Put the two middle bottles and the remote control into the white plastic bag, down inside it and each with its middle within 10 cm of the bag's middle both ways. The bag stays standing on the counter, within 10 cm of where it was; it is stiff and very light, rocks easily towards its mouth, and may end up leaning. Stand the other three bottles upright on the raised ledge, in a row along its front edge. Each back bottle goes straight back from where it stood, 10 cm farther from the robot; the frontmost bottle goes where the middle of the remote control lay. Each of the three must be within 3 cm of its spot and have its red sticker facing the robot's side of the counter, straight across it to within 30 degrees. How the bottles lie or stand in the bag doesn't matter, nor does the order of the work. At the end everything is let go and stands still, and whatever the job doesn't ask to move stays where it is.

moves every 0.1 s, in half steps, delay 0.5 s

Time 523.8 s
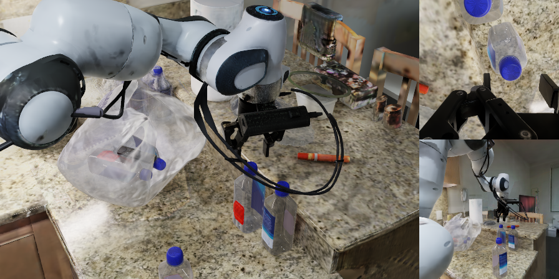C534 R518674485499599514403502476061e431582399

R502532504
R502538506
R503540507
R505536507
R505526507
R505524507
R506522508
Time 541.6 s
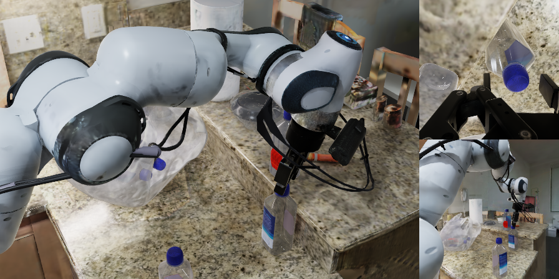C534 R535681469479597508449496414061e450593399

R495504498501500497460
R494504496499500498463
R492504497499500498470
R492504497499500498470
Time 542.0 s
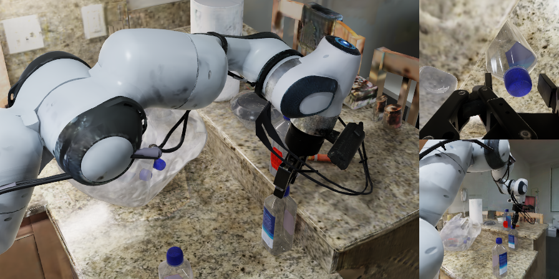C534 R535683469479597508449496414052e450594399

R492504497500500500470
R494504496
R497504497
R497504497
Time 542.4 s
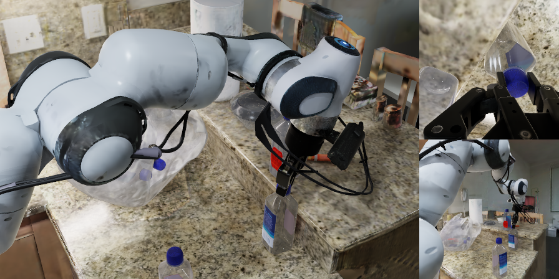C534 R535683469480598508449496414030e450593399

R497504499
R499504498
hold
hold
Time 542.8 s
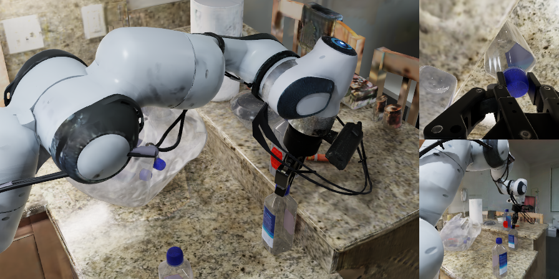C534 R534683469480598508449497414030e449593399

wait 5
R497498497500508500490
R495492498500518500490
R492484497501534502490
R488474496501548502490
R487464495501556502490
R488456496500560500490
R487446501502562499490
R488440503502562499490
